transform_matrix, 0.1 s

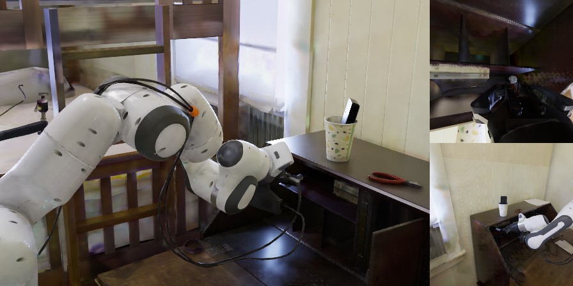R 832 125 40, 84 24 -48, -26 96 2, 18. Camera -193 -897 613, 56 77 -30, 81 -59 0
matrix: -0.468 -0.263 0.844 0.832 -0.113 0.965 0.238 0.125 -0.877 0.016 -0.481 0.040; gripper: 0.018

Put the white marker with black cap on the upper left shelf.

matrix: -0.453 -0.247 0.857 0.880 -0.116 0.969 0.218 0.127 -0.884 0.000 -0.468 0.028; gripper: 0.000
